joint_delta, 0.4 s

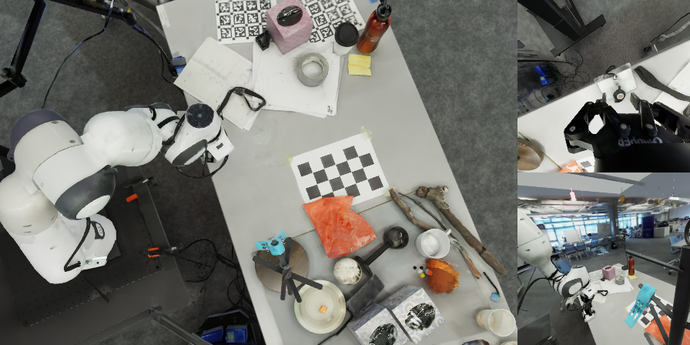R joints 16 22 -1 -142 -3 164 48, 454 127 35, 1 -1 -100, 48 88 -1, 58. Camera 470 -233 1465, 6 16 -99, 92 -38 -1

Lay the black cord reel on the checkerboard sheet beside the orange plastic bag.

R492520509511513507499500
